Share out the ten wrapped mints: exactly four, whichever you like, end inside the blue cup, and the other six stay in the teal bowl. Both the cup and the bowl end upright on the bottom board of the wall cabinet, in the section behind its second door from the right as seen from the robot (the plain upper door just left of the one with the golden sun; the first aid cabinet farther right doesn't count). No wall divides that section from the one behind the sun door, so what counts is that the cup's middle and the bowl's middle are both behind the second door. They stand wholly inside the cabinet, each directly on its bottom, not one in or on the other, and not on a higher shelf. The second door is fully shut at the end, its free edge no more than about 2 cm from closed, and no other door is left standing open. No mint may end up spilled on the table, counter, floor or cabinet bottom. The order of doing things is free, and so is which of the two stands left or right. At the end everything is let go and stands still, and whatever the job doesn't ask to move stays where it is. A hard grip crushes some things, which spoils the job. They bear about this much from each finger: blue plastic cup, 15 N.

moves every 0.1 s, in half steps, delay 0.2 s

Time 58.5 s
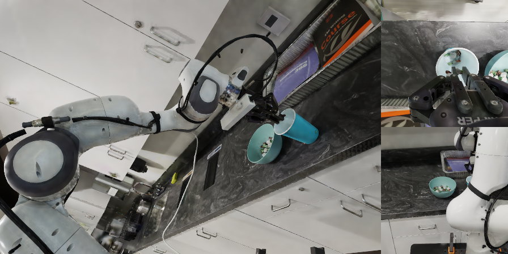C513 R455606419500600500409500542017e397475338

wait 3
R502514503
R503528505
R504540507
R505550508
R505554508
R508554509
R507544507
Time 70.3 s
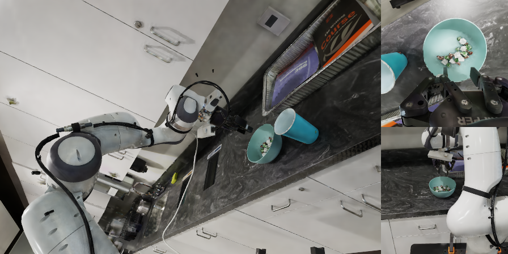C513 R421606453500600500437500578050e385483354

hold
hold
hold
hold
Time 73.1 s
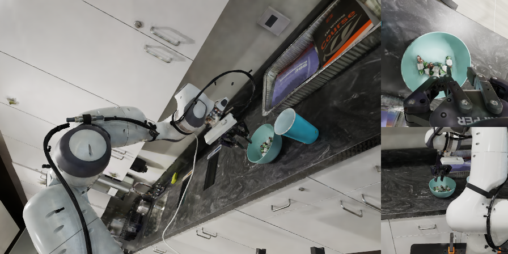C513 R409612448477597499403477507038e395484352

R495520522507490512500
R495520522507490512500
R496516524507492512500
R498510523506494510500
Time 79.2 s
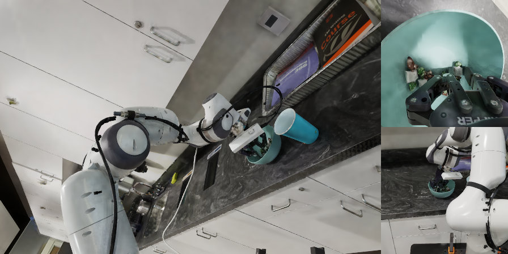C513 R406636451468595501405468497024e403500361

R497498499498500501484
R497498499498500501484
R497498499498500501484
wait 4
R501486494
R505472490
R515444493
R525416498
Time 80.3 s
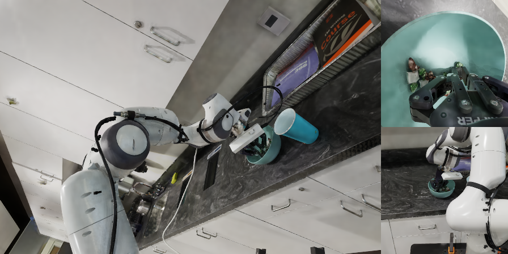C513 R406637451468595501405468497015e402499361

R529378501500506493490
R530348502501510490490
R538338485498516482490
R550340466496520479490
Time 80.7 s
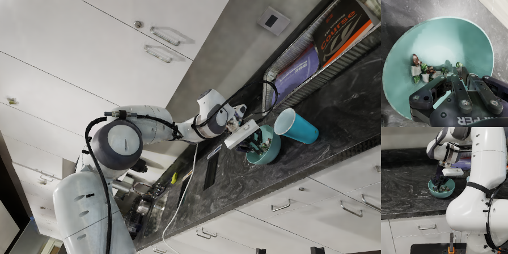C513 R408628451469595501405469497015e401495358

R565380445495518477490
R578418432493516478490
R583450426494514480490
R562472444495510484490
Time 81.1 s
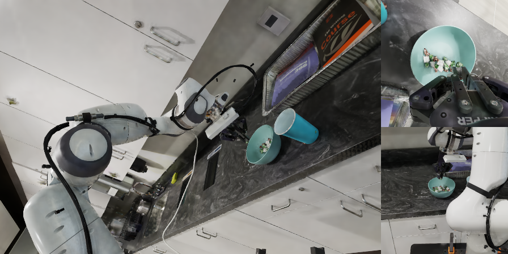C513 R414608449477597503403477505015e396484351

R563480446496510486490
R569482449498510485490
R582482443499510484490
R569482456500508486490
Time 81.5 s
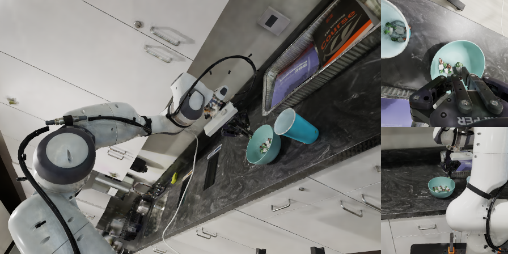C513 R423605441483598501402483511015e394479346

R572480457502508485490
R574480456502508485490
R584480449501510483490
R567480460502508485490
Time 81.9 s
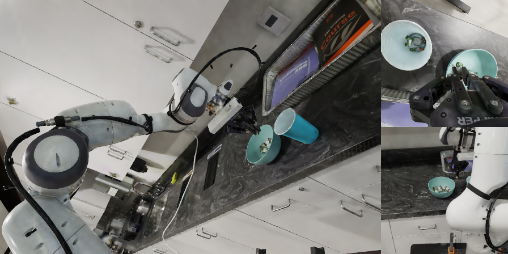C513 R433604433487599499402487515015e395477343

R569480459502508485490
R565482461503508486490
R566482463502508485490
R563482465503508486490
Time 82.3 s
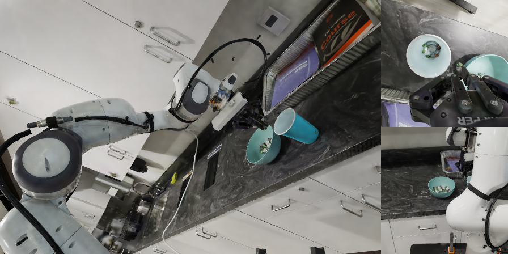C513 R442603427492600499402492518015e395475340

R549484473501506487490
R539492483502504489490
R530500488504504491490
R528504492504502491490
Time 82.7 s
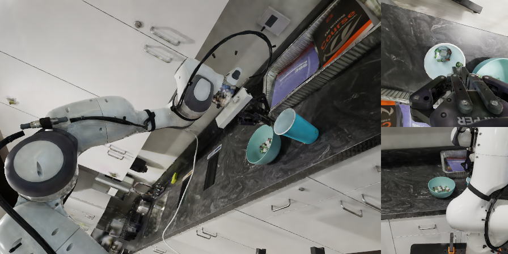C513 R449603422495600499402495521015e396475339

R526506493502502492490
R527508495502502492490
R528508496502502492490
R529512498504502491490
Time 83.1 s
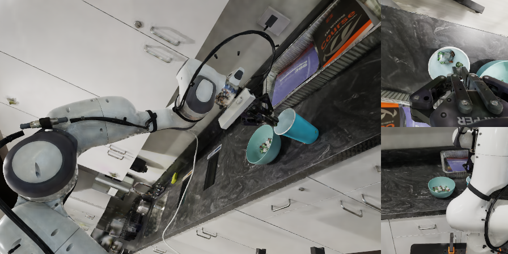C513 R451604420496600499403496522015e396475338

R529510501504502491490
R525508503503502493490
R523502507503502493490
R521500508503502493490
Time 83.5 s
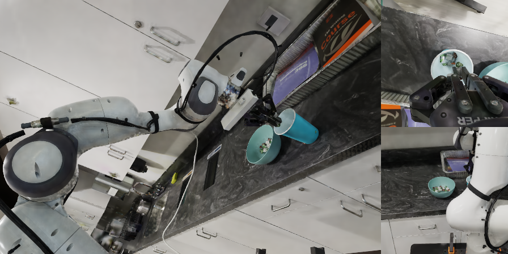C513 R452606418497600499403498522015e396475338

R521498508503502493490
R521498508503502493490
R517500508
R510500508
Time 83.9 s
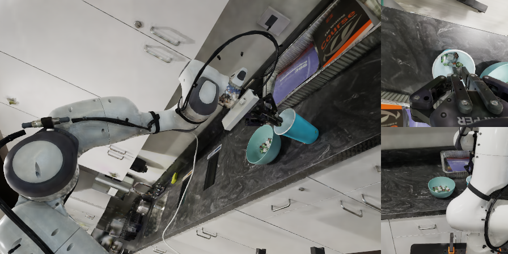C513 R453606418498600499403499523015e396475338

R503500508
R500500507
R500500504
hold
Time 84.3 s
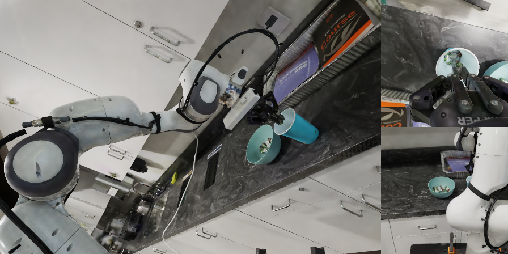C513 R455606419500600500403500524015e397475338

hold
hold
hold
hold
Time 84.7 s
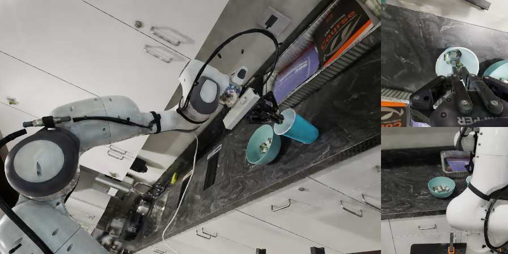C513 R455606419500600500403500524015e397475338

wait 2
R500512500
R501524502
R502536503
R503544505
R506546506
R506544506
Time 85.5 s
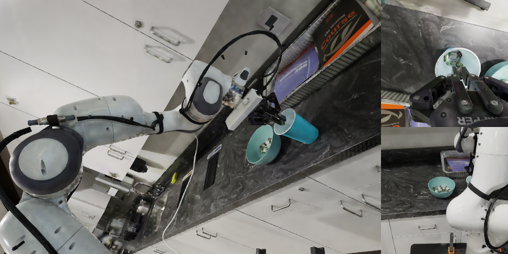C513 R455609419500600500403500524015e398476339

R505536504
R503528501
R502520499
R501516497
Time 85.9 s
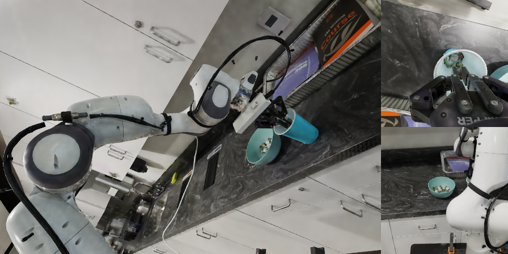C513 R455615419499600500403500523015e400479342

R501508497502500499514
R501504497502500499507
R501502497502500499507
hold
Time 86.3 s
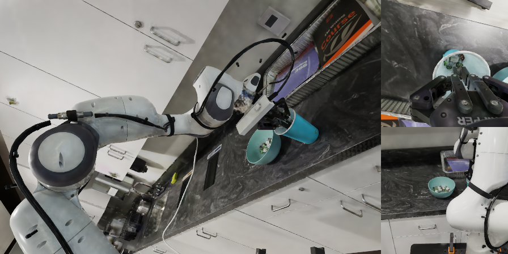C513 R455618419499600500403499523015e401480343

hold
hold
R500500496
R500500496
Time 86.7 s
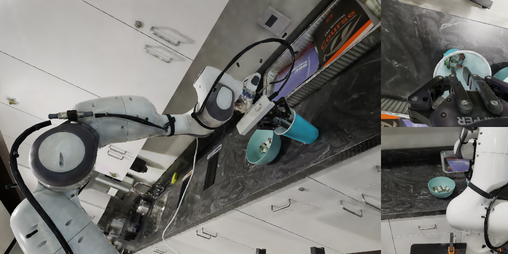C513 R455618420500600500403500523022e401480343

R498500497
hold
R497484495
R496468493
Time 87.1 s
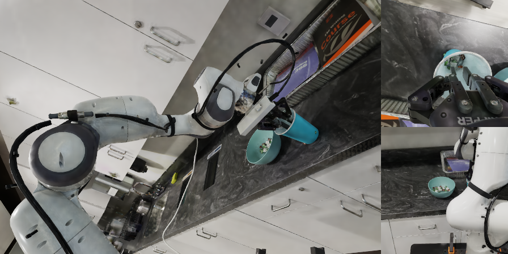C513 R455619419500600500403500523022e401480343

R497438495
R497410495
R491376496502502499500
R483350499506502498500
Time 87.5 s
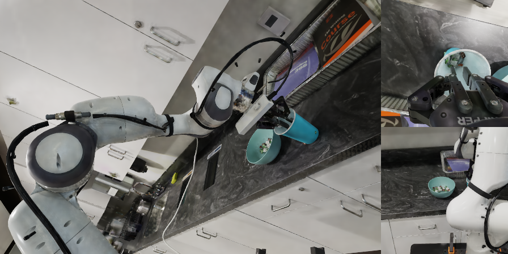C513 R456616420501600502403500523022e400479342

R469336508516506495522
R455334512525510494522
R445336514531514492520
R443340515534516490511
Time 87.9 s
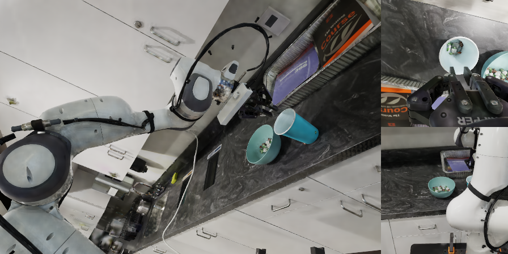C513 R456596423505600508403503524029e394472334

R446344515537516488500
R447346517539516487500
R446348520539516487500
R446348520539516487500
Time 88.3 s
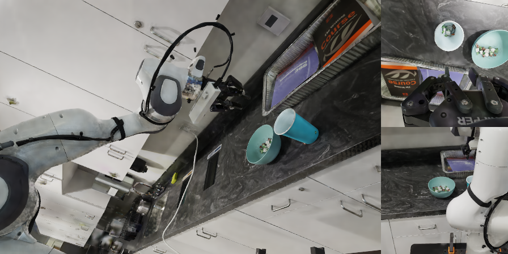C513 R452572428513596524405505531044e383464322

R446348523540516489500
R447348521542516488500
R448348523542514488500
R450348522540514489500
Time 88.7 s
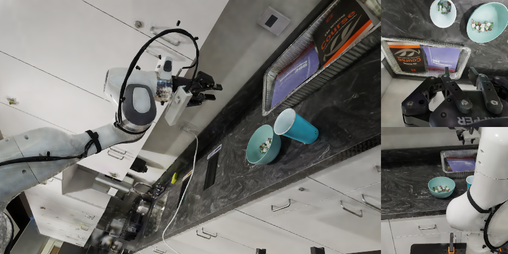C513 R446550433524588542408506538044e372460311

R450350522540514489500
R453350523539514487500
R458352524538514485500
R466352524536514486500
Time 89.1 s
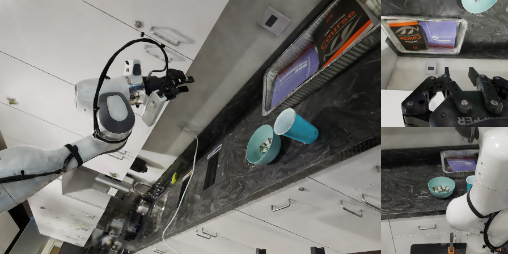C513 R440526438533575558411504545044e364459302

R480358536534514486500
R495362548530512488500
R511382559524510489500
R524400568519508493500
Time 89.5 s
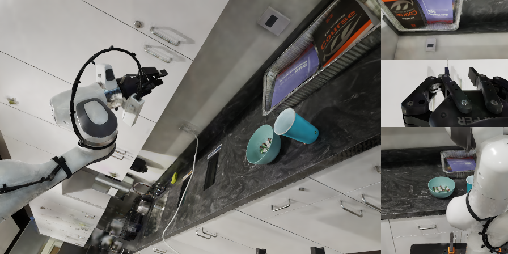C513 R435505444542559569414502551044e357459298

R524436553512504497500
R521464541507502500500
R515482528
R511488521
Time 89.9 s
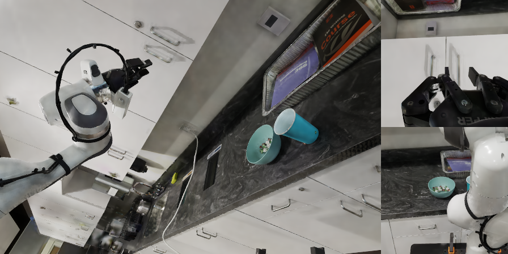C513 R435492450547551572416502554044e356459301

R508488516
R507488515
R506490510
R504496507
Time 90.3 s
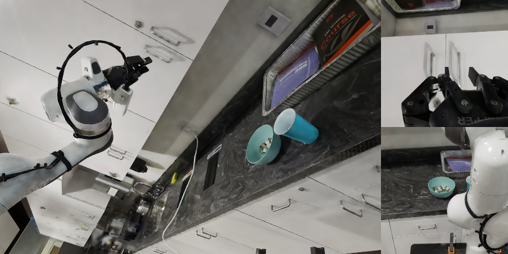C513 R436491451547550573416501554044e357459303

R502500503
hold
hold
hold
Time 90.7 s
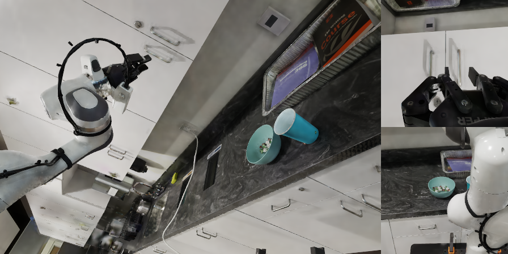C513 R437490453547550573416500554044e358459304

hold
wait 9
R506506517
R515514538
R525522562
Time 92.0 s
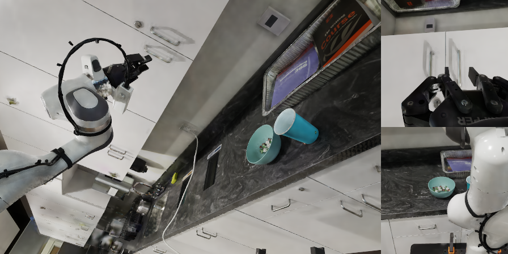C513 R437490453547550573416500554044e359459305

R533530583
R536528584
R534522580505498504500
R527512566505498504500
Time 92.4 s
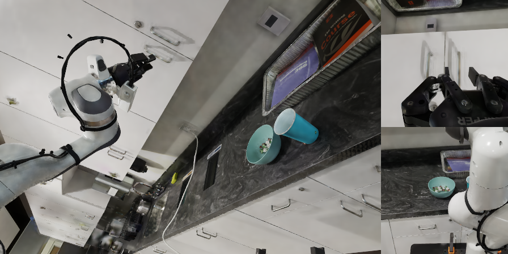C513 R439493459549551571417503555044e362459309

R520506554505496504500
R510502539505496504460
R504500526504496502460
R500500519502498503460
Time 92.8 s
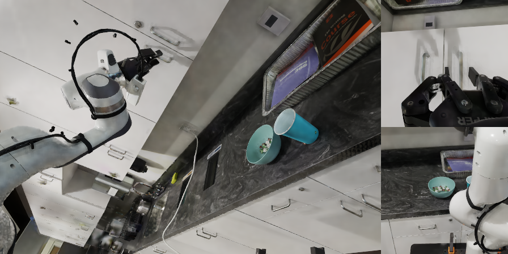C513 R443496466549550572417502555043e370460315

R497500514502498503467
R497500514501498502477
R500502512501498502486
R505502508501498502491
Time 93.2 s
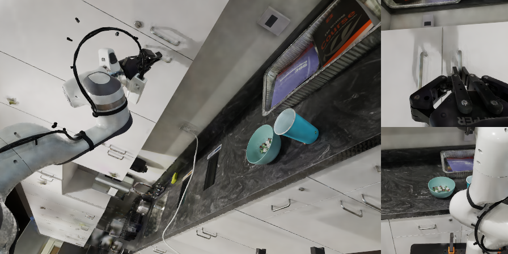C513 R443496468548550572416501555011e372460316

R504502507501498502491
R504502507501498502491
R504502507
R504502507
R504502507
R504502507
R491500486501500502491
R479500466501502502491
R463500441501506502491
R446500418502508499491
R435500401501510497491
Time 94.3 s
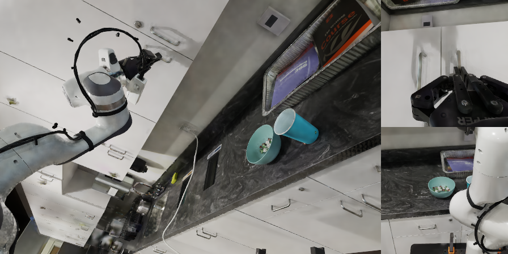C513 R443496468547550572416500555009e372460316

R423500393500510496491
R414500391500510496491
R410500391501510497491
R422500410501508497491
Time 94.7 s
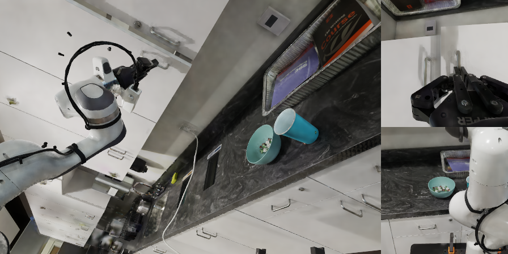C513 R437496458550551570419499559009e360460310

R418500415502508499491
R414500417503508498491
R406500415504508500491
R419500428503506501491
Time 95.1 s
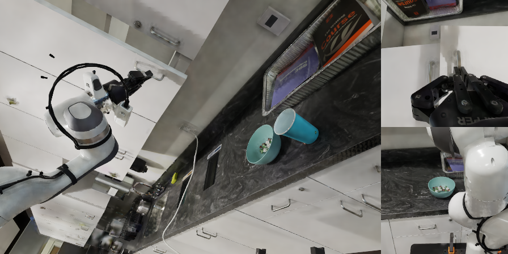C513 R429496448554551567422501563009e348461301

R412500428503506501491
R406498429503506501491
R399498429504506500491
R412498440504504500491
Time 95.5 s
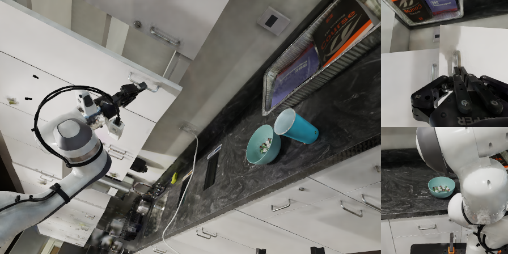C513 R421496440557551564425501566009e339464294

R407498443504504500491
R402498446504506500491
R394498444504506500491
R410498455504504500491
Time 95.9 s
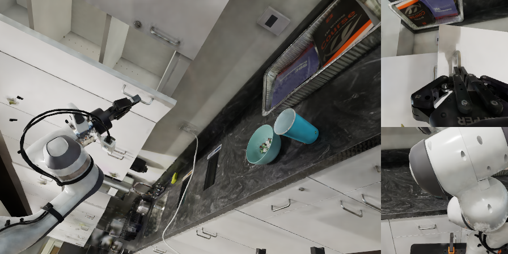C513 R410496432561551561429502570009e329469285

R404498457506502498491
R399498460507502500491
R392498460506504501491
R409498468
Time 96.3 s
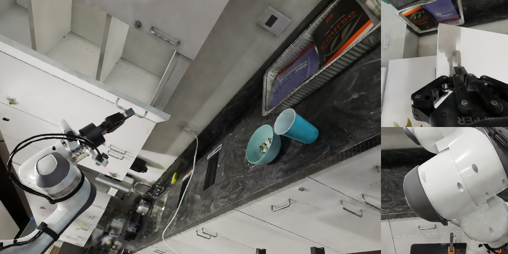C513 R399496426564551557433502574009e322476278

R404498471506502501491
R401498475506502501491
R394498475506502501491
R410498481
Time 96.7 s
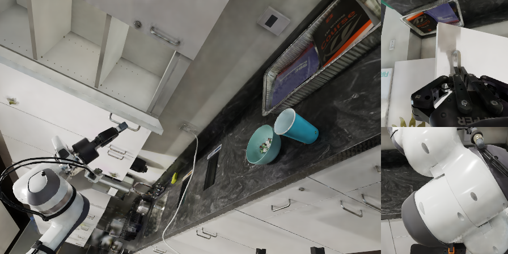C513 R388496421567551555436502577009e318482271

R405498484504502502491
R403498488504502502491
R394498489502504503491
R413498493
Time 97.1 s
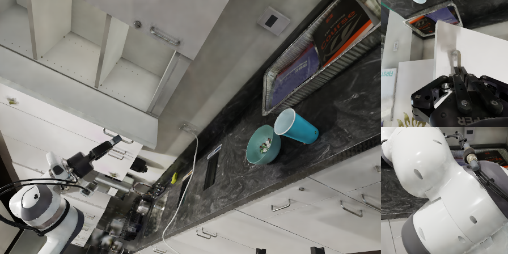C513 R377496418569549553438502579009e315486268

R408498497502502503491
R406498500502502503491
R398498503502504503491
R417498503
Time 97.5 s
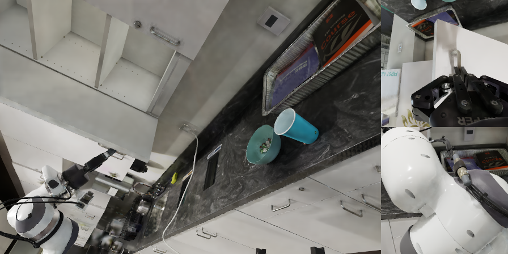C513 R364496416572549550442502582009e312490266

R415498508502504503491
R418498512502506503491
R411498513502510503491
R429498514502508503491
